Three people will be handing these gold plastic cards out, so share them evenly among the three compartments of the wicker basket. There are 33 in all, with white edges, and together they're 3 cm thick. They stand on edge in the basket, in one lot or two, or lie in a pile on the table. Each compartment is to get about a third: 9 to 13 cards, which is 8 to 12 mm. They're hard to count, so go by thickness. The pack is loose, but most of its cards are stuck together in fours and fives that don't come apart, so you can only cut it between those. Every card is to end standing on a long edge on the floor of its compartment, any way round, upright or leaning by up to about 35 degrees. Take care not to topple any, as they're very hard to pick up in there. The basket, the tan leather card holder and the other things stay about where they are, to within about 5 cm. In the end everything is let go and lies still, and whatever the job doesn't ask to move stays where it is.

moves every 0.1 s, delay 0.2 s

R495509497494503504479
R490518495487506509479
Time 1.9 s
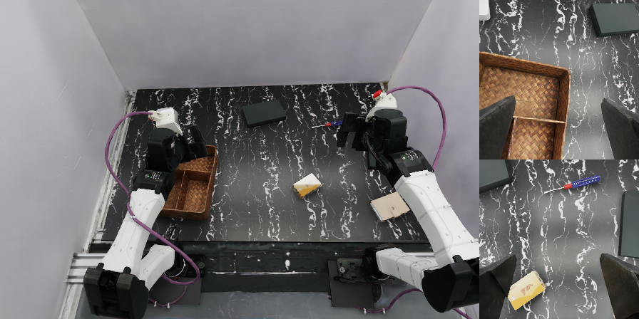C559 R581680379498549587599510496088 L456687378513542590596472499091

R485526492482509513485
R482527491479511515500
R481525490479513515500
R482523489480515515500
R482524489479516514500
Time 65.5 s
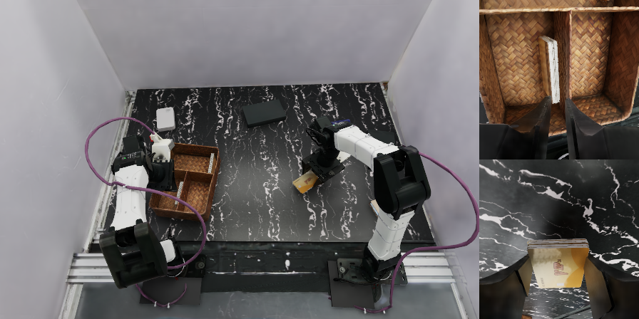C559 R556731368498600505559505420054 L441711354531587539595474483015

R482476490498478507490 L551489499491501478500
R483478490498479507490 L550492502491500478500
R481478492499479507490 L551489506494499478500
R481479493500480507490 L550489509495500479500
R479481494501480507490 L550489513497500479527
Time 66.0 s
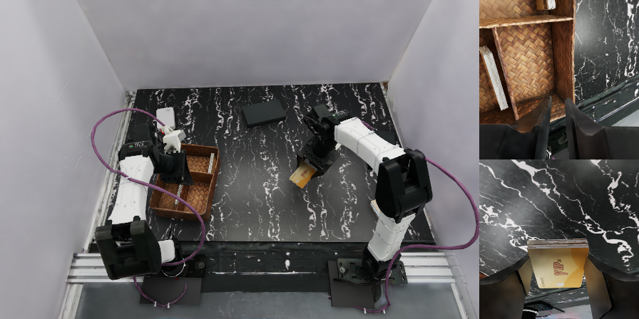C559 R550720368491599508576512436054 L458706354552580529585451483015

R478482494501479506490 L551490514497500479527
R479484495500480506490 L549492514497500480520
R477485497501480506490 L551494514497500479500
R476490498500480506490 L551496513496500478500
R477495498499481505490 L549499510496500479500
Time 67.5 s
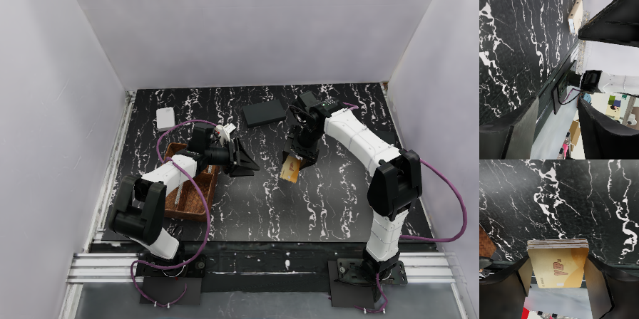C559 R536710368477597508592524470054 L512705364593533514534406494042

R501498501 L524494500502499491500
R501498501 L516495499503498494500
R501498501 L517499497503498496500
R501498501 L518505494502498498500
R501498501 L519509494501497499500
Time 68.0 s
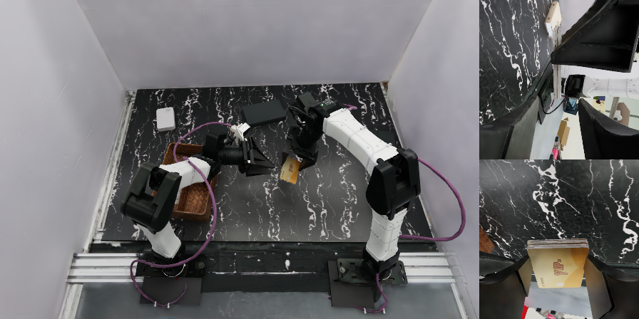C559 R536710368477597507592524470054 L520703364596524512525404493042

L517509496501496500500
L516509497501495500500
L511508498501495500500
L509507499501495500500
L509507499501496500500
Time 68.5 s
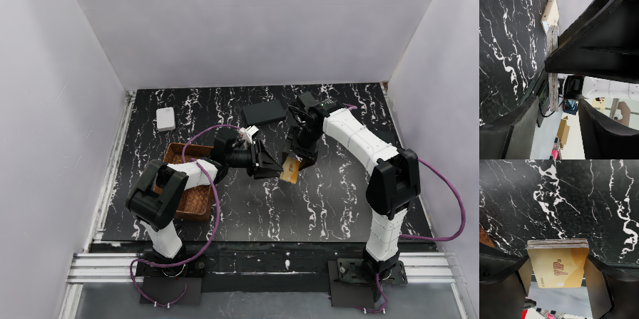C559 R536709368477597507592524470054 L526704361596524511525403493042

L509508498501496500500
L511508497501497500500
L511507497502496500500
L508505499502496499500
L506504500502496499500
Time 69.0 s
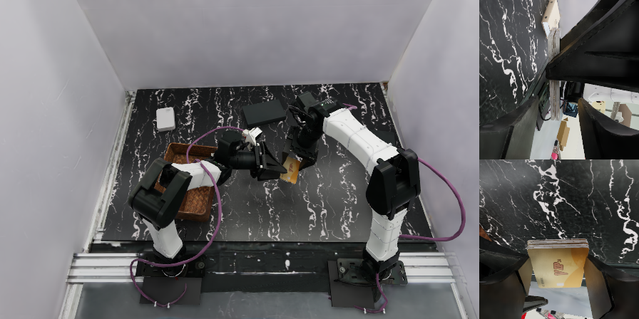C559 R536709368477597507592524470054 L529706360596525511526404493042

L503503501502496499500
L503503500501496499500
L502503500501497500500
L502503500501497500500
L502503499
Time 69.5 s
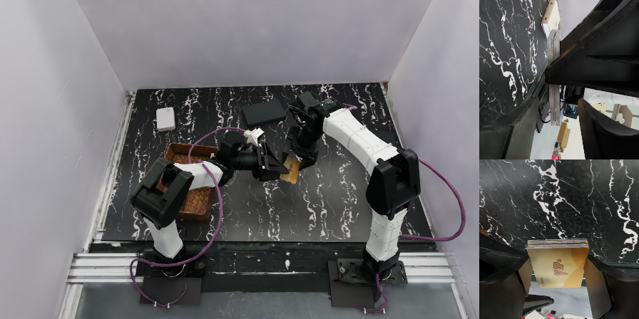C559 R536709368477597507592524470054 L530706361596524512525404493042

L501503499
hold
hold
hold
hold
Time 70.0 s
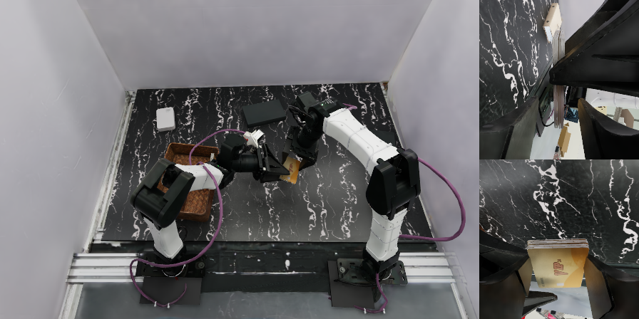C559 R536709368477597507592524470054 L530707360596525515526404493042

hold
hold
L500500500500500500475
L500500499500500500475
L500500500500500500481
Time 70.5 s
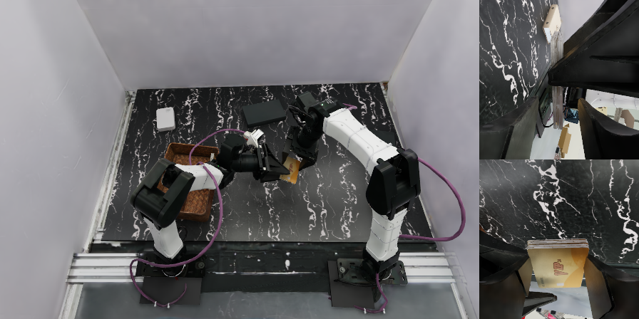C559 R536709368477597507592524470054 L530707360596524515526404493036

hold
hold
hold
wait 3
L500500500500500500483
L500500500500500500483
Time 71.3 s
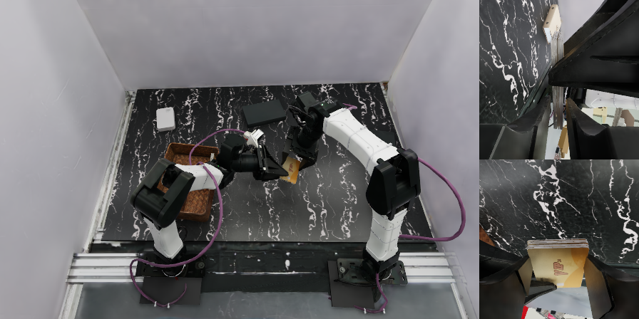C559 R536709368477597507592524470054 L530707360596524515526404493017

L500500499500500500490
L499500500500500500493
L500500500500500500493
L500500500500500500493
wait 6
R500500500500500500519
R500500500500500500519
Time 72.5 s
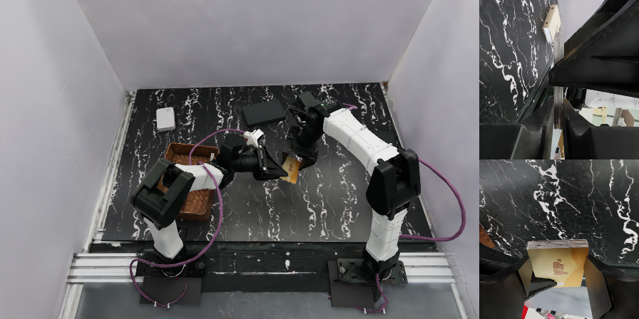C559 R536709368477597507592524470054 L530706360596524515525404493008

R499500500500500500517
hold
hold
hold
hold
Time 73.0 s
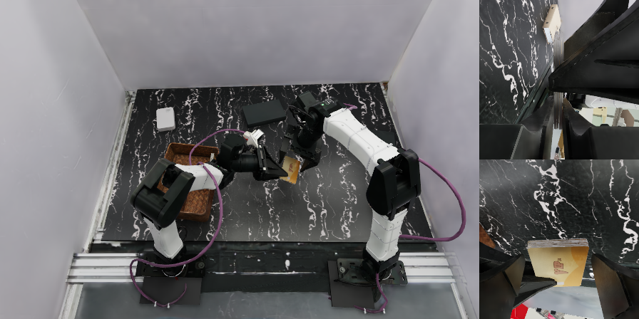C559 R536709368477597507592525471072 L530707360596524515526404493008

R503489499
R506477498
R513477496
R520482493
R534489488499500499518 L486497504
R542492486498500499518 L472494508
R533498486497499499514 L473494507
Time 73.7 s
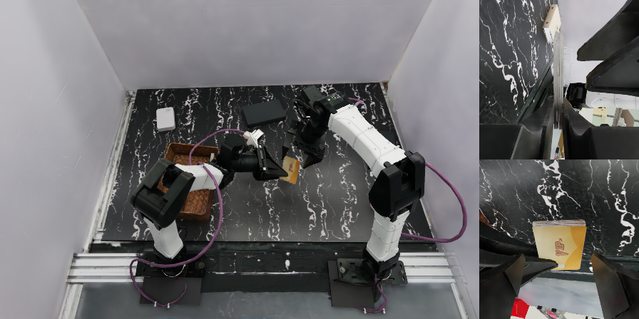C559 R540701368476596510592526470076 L530707360596524515526404493008

R532498485497498499500 L467489504503500507493
R531499484496496500500 L467483497506501514493
R538498482496496500500 L462481491507502520493
R544495482496497500500 L459480493508501523493
R531498485497497500500 L454486496508499526493
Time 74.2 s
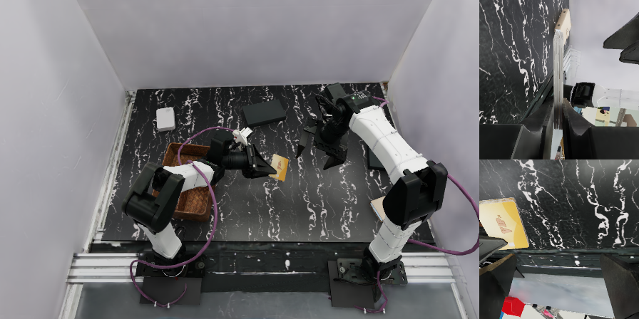C559 R553697364477597511592525469090 L520705362593534517535407493008

R516502487497496500500 L452496493506498529493
R503507490496495501500 L451501489504498530493
R499510492495496501500 L450501487504498531493
R498509494495497501500 L449499487505498530493
R498509495496498501500 L448497488506498530493
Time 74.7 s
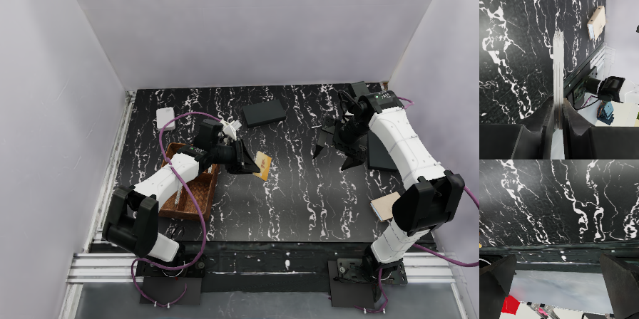C559 R562694362477597512592525469090 L505702361579557523561422486008

R499508496496498501500 L447496488506499530493
R499507498497499500500 L447495488506498530493
R499504500 L447495488506498530493
R499504501 L446495487506498530493
R499504501 L446495487507498530493
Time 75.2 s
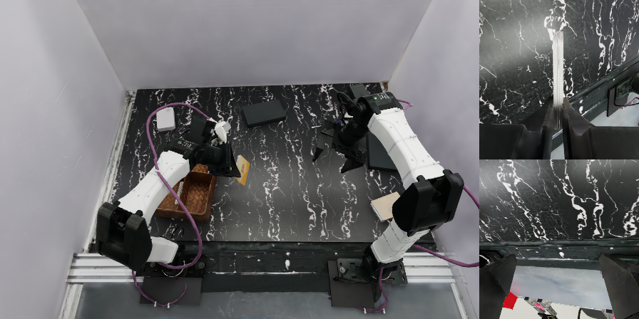C559 R562695360476597509592525470090 L488702357553580530585450483008

R500503501 L446495488507498530493
R500502501 L446495488507498530493
L446494488506498530493
L447495489506498529493
L450495489506499528493
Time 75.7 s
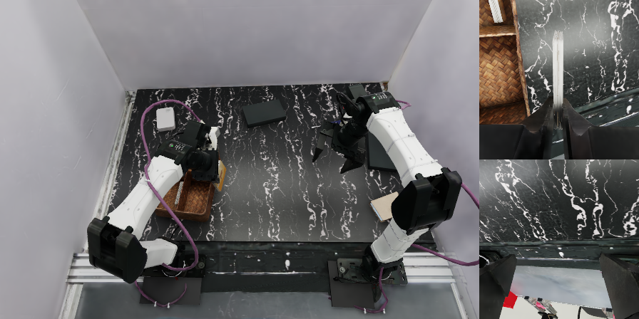C559 R562696361477597507592525470090 L473703354527590536596478483008

L460495491505499523493
L466499490503500517493
L470504489500500512493
L473508489499500509493
L476508489499500508493
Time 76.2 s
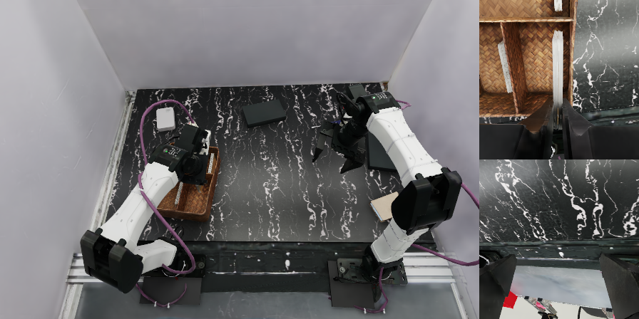C559 R562696361477597507592525470090 L462703352507590542598500483008

L478506491499500507493
L481504493499500506493
L482504494500500505493
L483504494500500505493
L484504494500500505493
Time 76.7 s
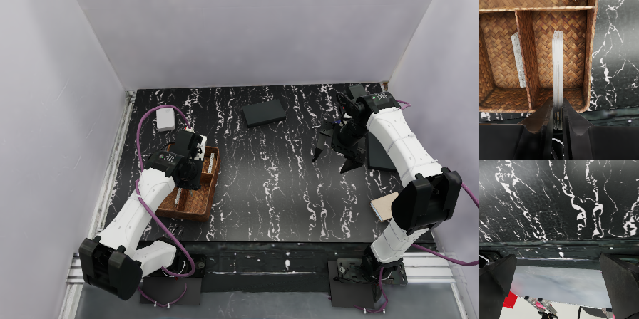C559 R562696361477597507592525470090 L457705350503591541598505482008

L487501497501499504493
L489500498501499503493
L491500499
L492499499
L493499499
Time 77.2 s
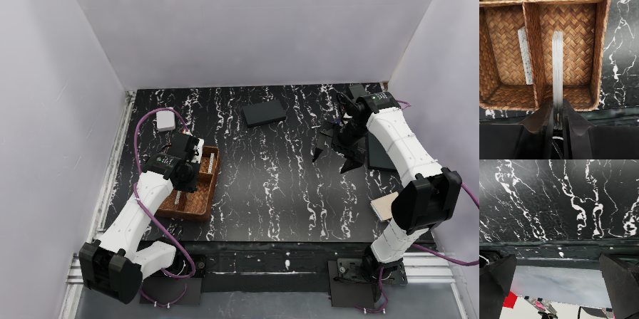C559 R562696361477597507592525470090 L454707348502591541598506482008

L493499499
L494499499
L496499499
L498500499
hold
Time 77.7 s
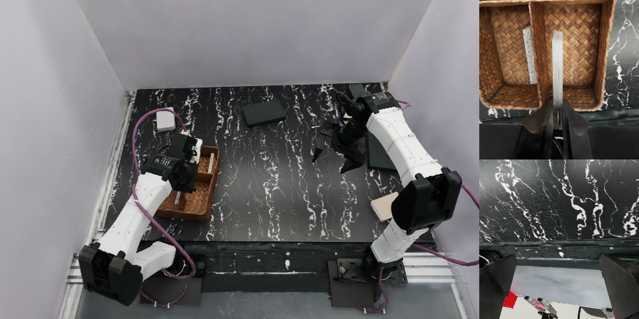C559 R562696361477597507592525470090 L453706349500591542598508483008

hold
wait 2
L499512499
L498524499
L497534501
L498534505
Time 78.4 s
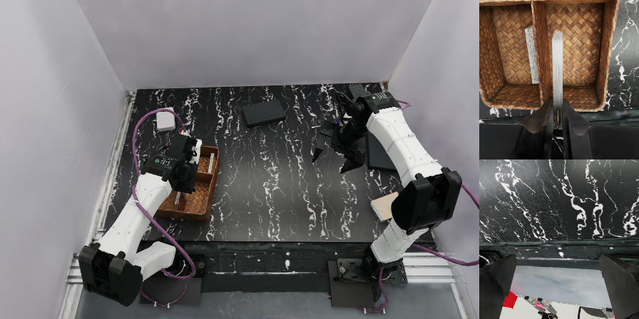C559 R562696361477597507592525470090 L452711347498592539598509483008

L501520510504500498493
L503516512505501498493
L504513512505501497493
L503517510504501498493
L502514508503500498493
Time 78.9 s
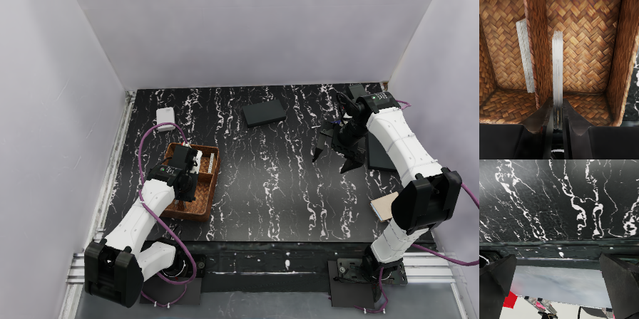C559 R562696361477597507592525470090 L450721347497592539598510483008

L503511508503501498493
L504508509503501497493
L504509507502501498493
L504509506
L504510505
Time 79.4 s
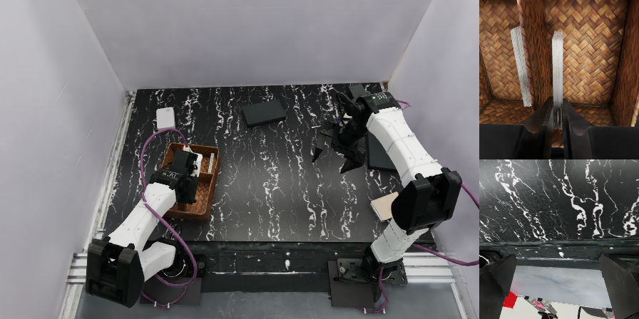C559 R562696361477597507592525470090 L450725347497591540598510484008

L504510505
L504508505
L504505505
L504502505
L504501504
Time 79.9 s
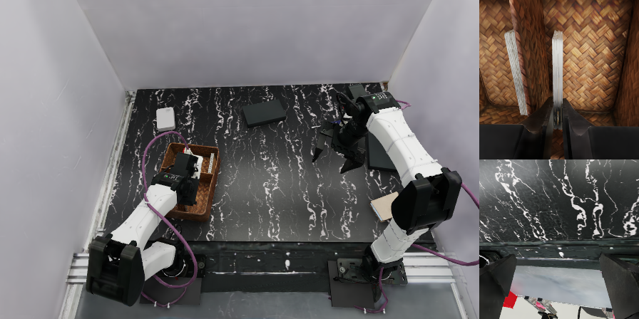C559 R562696361477597507592525470090 L450729348497591541598511483008

L504501504
L503502503
L503501503
L502501502
L503500501
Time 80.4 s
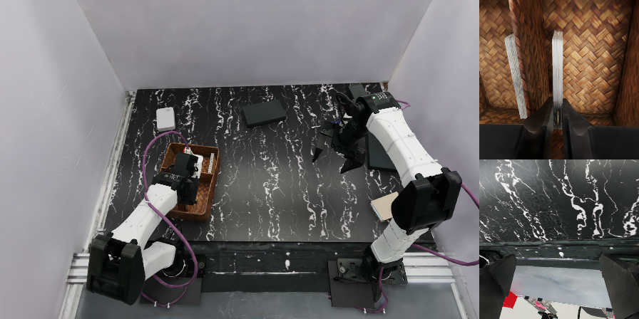C559 R562696361477597507592525470090 L450729349497591541598510484008

L502500500
hold
hold
hold
hold
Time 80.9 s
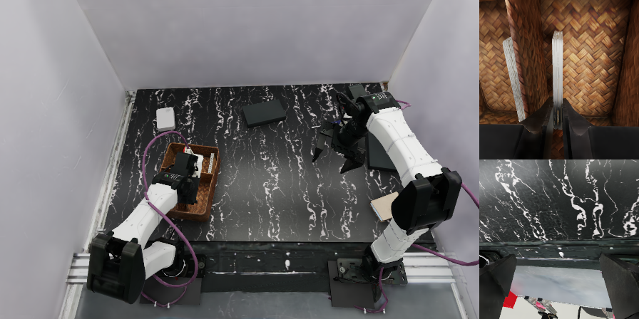C559 R562696361477597507592525470090 L450729349499591541598509483008

L501501500
L502502499
L502503499
L501504499
L500505500
L500505500
L500504500
L500502500
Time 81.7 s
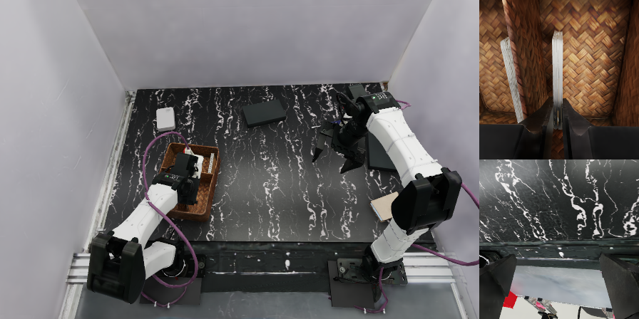C559 R562696361477597507592525470090 L450730349499591541598509483008

L500501500501499500514
L501501500501499500507
L501501500500499500506
hold
hold
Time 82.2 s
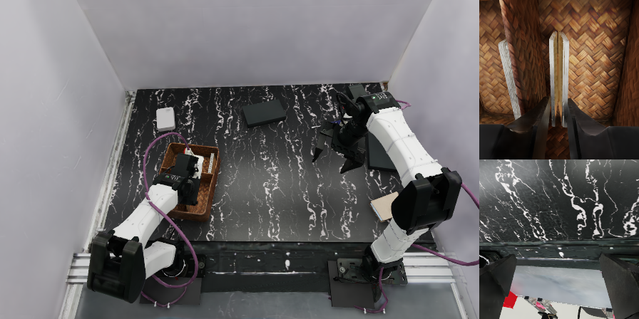C559 R562696361477597507592525470090 L450731349499591541598509483015

hold
hold
L498500500
L495500500
L495500500500500501500
